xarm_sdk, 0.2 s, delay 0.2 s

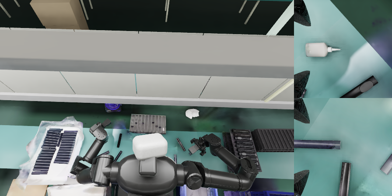R 257 -420 53, 0 0 -100, 83 56 0, 92. L 323 408 51, 1 1 -100, -67 -74 -1, 89. Camera -83 7 1436, 52 1 -85, 3 -100 1
right.set_servo_cartesian([256.5, -420.4, 53.1, 180.0, -0.3, 124.3])
right.set_gripper_position(850)
left.set_servo_cartesian([322.9, 407.7, 51.2, -179.4, 0.1, -42.1])
left.set_gripper_position(821)

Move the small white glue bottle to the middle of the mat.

right.set_servo_cartesian([256.4, -420.5, 53.1, 180.0, -0.3, 124.3])
left.set_servo_cartesian([321.6, 406.7, 27.7, -180.0, 0.0, -42.1])
left.set_gripper_position(553)
